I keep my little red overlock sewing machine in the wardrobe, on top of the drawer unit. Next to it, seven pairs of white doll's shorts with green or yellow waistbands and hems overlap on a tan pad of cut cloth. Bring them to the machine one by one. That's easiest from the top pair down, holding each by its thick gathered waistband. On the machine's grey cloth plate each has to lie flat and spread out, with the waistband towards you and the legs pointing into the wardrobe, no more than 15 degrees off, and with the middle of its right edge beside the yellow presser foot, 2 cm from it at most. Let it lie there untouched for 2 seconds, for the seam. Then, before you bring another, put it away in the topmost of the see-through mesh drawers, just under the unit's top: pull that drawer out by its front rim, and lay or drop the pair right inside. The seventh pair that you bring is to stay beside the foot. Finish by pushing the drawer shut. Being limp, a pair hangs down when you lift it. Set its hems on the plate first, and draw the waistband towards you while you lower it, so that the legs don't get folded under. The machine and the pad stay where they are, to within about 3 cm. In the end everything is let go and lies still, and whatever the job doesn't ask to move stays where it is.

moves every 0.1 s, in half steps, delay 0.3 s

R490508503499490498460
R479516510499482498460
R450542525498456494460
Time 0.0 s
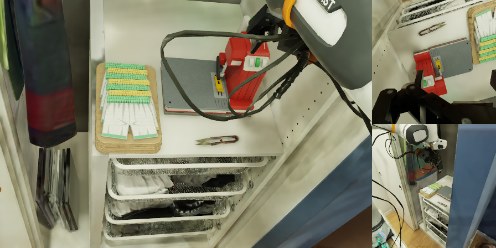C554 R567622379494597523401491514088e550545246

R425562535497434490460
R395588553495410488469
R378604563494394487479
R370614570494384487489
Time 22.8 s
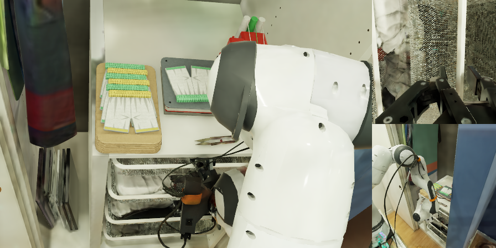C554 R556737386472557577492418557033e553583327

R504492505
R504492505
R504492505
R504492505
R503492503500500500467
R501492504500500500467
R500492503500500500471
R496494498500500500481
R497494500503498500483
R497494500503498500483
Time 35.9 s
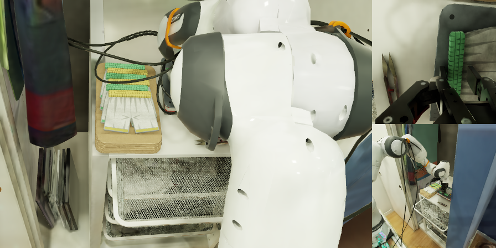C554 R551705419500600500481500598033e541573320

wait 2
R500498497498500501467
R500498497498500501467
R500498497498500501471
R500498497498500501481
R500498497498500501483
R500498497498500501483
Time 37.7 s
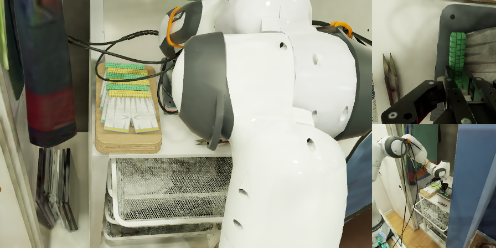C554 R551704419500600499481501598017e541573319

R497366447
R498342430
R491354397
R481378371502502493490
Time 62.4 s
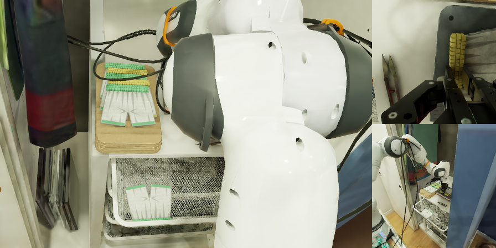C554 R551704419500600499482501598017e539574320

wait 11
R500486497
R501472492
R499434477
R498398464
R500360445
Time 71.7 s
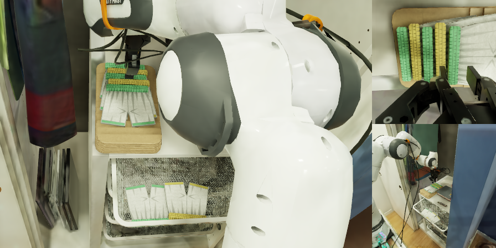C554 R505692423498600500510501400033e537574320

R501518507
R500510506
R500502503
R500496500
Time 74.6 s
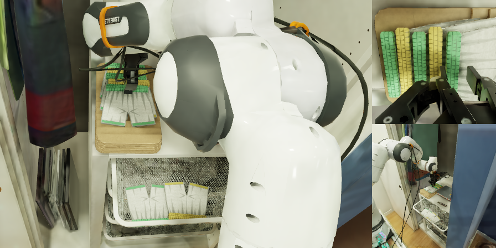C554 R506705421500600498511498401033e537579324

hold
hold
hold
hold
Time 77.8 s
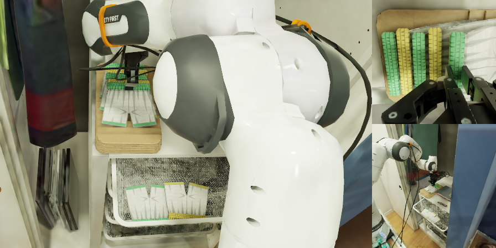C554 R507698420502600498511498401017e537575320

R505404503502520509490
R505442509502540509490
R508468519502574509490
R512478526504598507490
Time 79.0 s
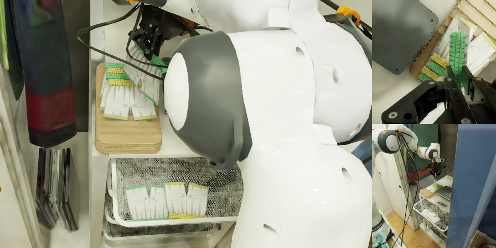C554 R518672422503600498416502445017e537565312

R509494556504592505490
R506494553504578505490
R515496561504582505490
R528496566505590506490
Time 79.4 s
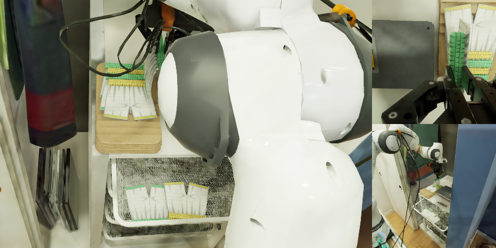C554 R523672426503600498400503500017e536567313

R544500576505606506490
R555504582504616505490
R559508584504620505490
R556510586505620503490
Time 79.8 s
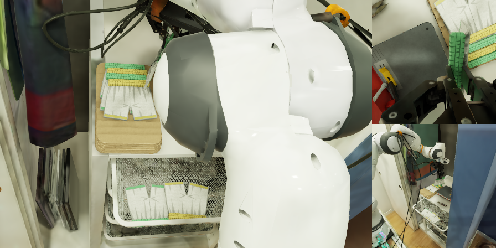C554 R529672430502600498410503544017e536570316

R543512574505606503490
R531512563505594503490
R521520543504568505490
R517526525504546505490
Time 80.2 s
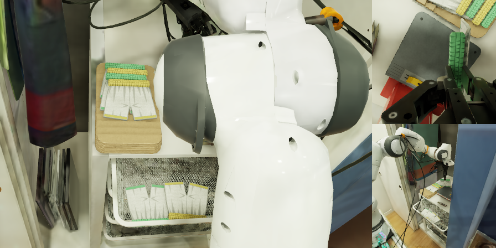C554 R541674437502600498452503588017e537575321

R510540494504526505490
R508552469504512505490
R507564449507506505490
R505564432507502505490
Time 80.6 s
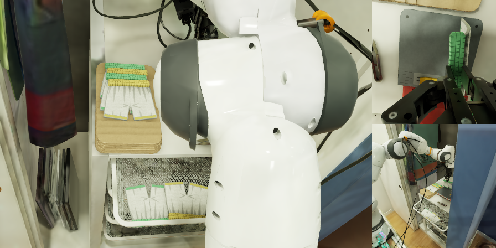C554 R546677438502600497478503598017e537578323

R504558422507502508490
R503550418507500508490
R502538429508498509490
R500530442508496509490
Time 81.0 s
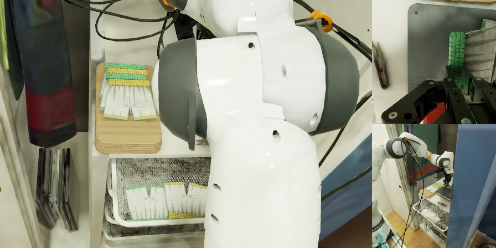C554 R550691429504600496483504598017e536576322

R495518467509496508490
R490512488509496508490
R488508505508496506490
R486508515508496506490
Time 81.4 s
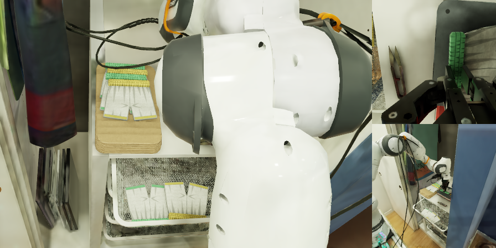C554 R553699418503600496484504599017e537572319

R484508522508496506490
R485512526508496506490
R485510526508496506490
R485508529508496506490
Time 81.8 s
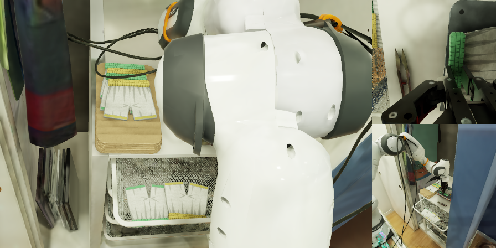C554 R553701415503600496484504599017e537572318

R486504530508496506490
R486502530508496506490
R486500530508496506490
R486500530508496506490
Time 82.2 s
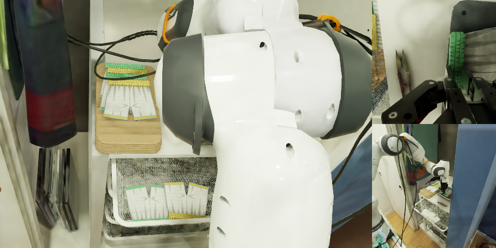C554 R553702415503600496484505599017e536572318

R489502528507496505490
R494502521505498503490
R500502516
R503500510
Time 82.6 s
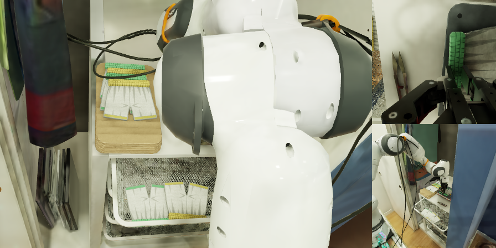C554 R551702417501600498483502598017e536572318

R502500506
hold
hold
hold
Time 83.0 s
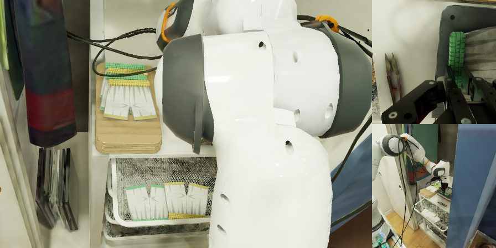C554 R551703419500600500482500598017e537573319

hold
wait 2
R500498497500500500516
R500498497500500500516
R500498497500500500516
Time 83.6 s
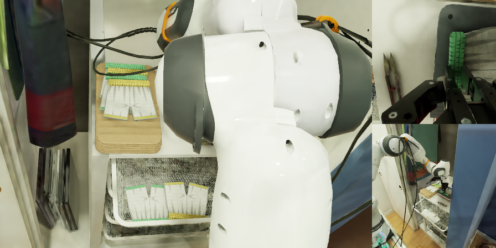C554 R551703419500600500482500598017e537573319

R500498497500500500508
R500490497
R500482497
R500468494
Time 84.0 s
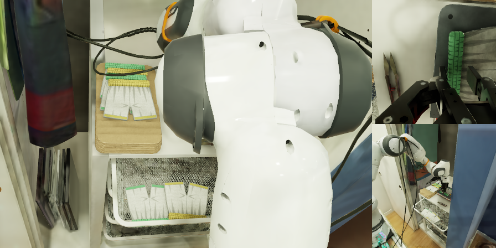C554 R551703419500600500482500598033e537573319

R501454492
R502452487
R504456483
R504468480
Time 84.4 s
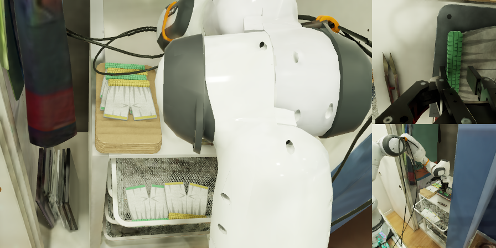C554 R551701420500600501482499598033e537572319

R504478480
R506486479
R506490479
R506490479
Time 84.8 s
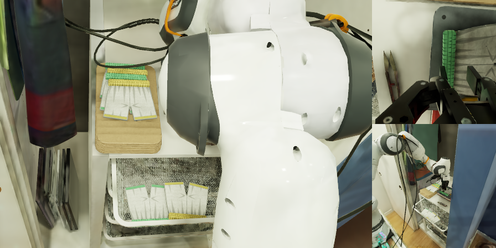C554 R551697420499600502483498598033e537571317

R506490479
R504490480
R503490485
R499492490
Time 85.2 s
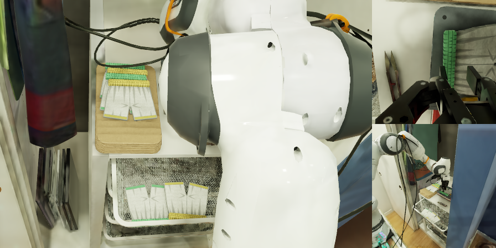C554 R551697420499600501483499598033e538570317

R499496496
hold
hold
R501504504
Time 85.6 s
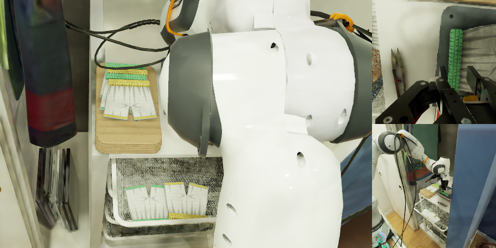C554 R551695418500600500481500598033e537569316

R501504504
R501504504
R501504504
R501504504
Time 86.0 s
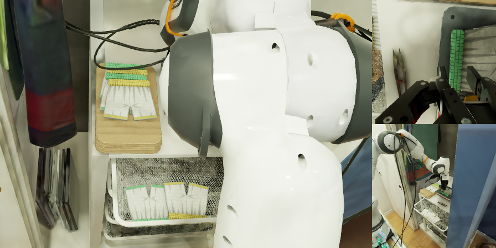C554 R551695417500600500482500598033e537569315

R501504504
R501504504
R499514508
R499526511
R499540514
R499550517
R499550520
R494544521
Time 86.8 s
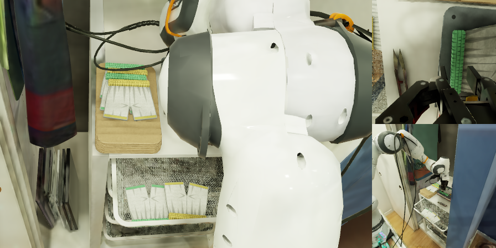C554 R551697417500600499482501598033e537569316

R493530522
R493516522
R493512519
R494512518
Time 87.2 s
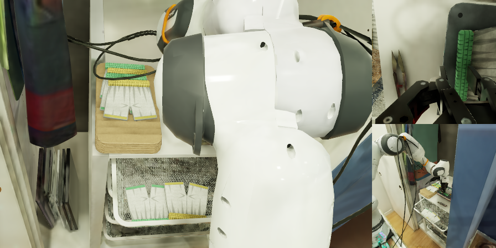C554 R552703417502600499482502598033e536572318

R494512518
R494512518
R495512515
R496510511
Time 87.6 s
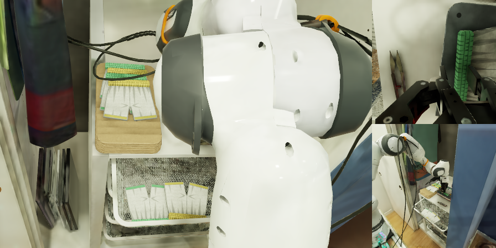C554 R552703417502600499482501598033e536573319

R498504507
R498498504
hold
hold
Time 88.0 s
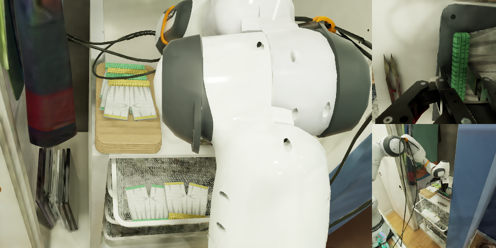C554 R551705419501600500483500599033e537574320

R500496497
R500496497
R500496497
R500496497
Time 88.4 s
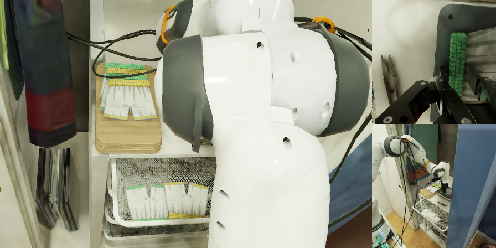C554 R551705419500600500483500598033e537574320

R500496497
R500496497
R500496497
R500496497500500500467
R500496497500500500467
R500496497497500500471
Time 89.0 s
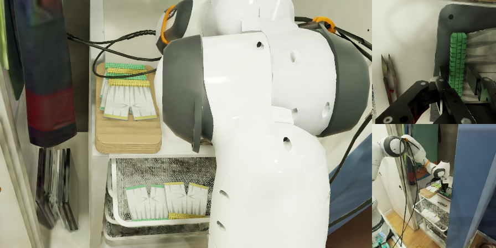C554 R551705419500600500482500598033e537574320

R502498496497500500481
R502498496497500500483
R502498496497500500483
R502498496497500500483
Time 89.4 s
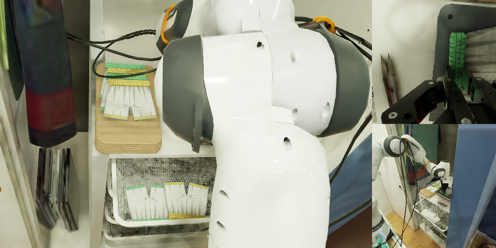C554 R551705420500600501482499598017e537574320

R500498497
hold
hold
hold
hold
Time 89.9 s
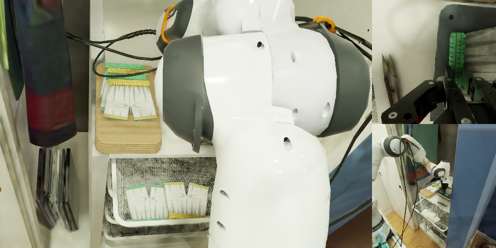C554 R551704419500600499482500598017e537574320

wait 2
R502488496
R501476492
R500438479
R498406464
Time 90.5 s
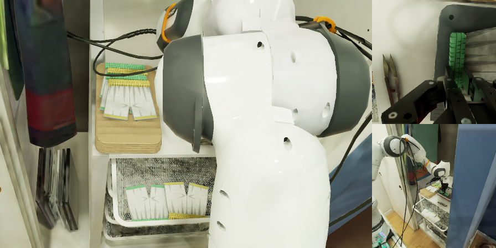C554 R551704419500600499482501598017e537573320

R498368446
R496344427
R510358399
R528382376
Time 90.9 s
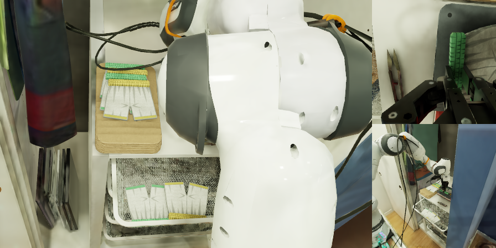C554 R552694418500600499481501598017e538568315

R557434351500506500490
R575474335500508500490
R587502328503508500490
R589512331506506500490
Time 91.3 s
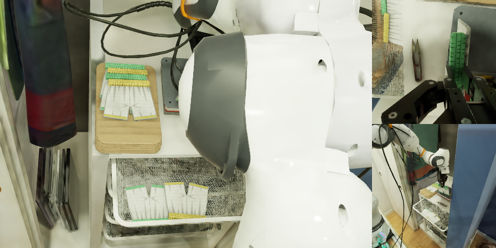C554 R556674407500600499481501598017e542557300

R583520342507506502490
R576524353507504502490
R554554388508502501490
R537582421508500501490
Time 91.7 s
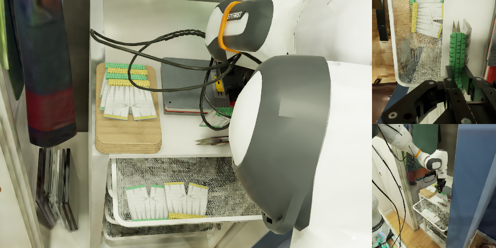C554 R572675383501600496486504599017e549549285

R516624460508498501490
R503656492507498499490
R503668513
R508674522500498494490
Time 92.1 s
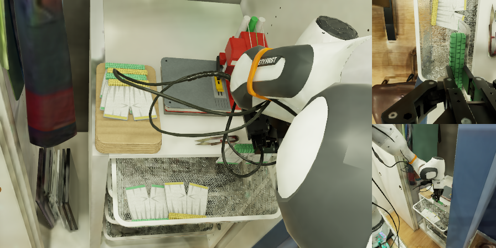C554 R580684367499600498487502599017e553548281

R512654524499498493490
R517630525499498493490
R518594527502500493490
R516564528
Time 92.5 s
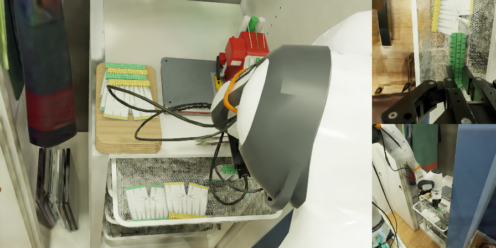C554 R578706367497600499487501599017e549554295

R514536525
R510518521
R510508518
R507506515
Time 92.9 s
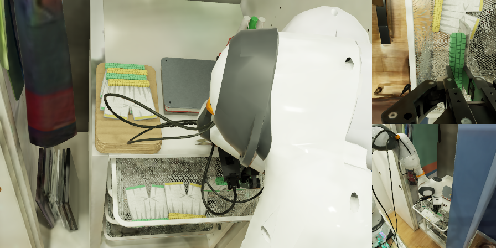C554 R579718368500600497486503599017e547561307

R508506512
R506506510
R507508508
R505506506
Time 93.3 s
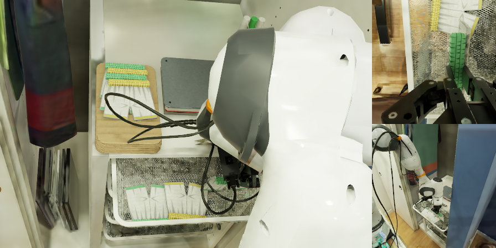C554 R579718369500600498486502599017e548562308

R503506503
R503504503
R501500502
hold
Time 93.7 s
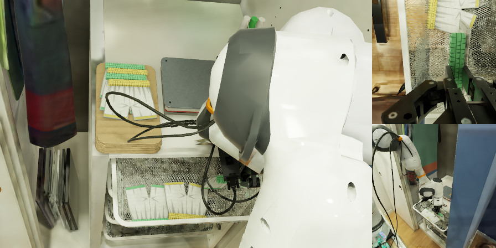C554 R580719370500600500487500599017e548562309

hold
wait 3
R499498498500500500516
R499498498500500500516
R499498498500500500516
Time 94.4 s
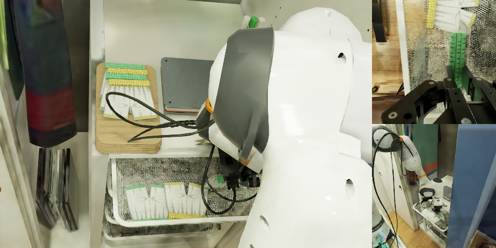C554 R580719370501600500487500599017e548562309

R499498498500500500507
R493488498500490500500
R486478499500480500500
R466450500500450500500
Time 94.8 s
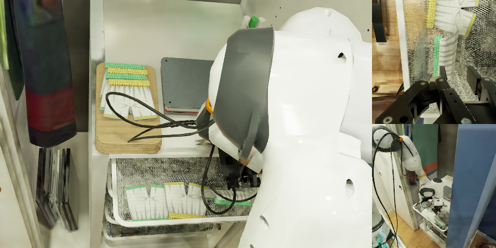C554 R580719370501600500487500599034e548562309

R446422499498426501500
R427400494498406501500
R416386491497394503500
R420398487497402503500
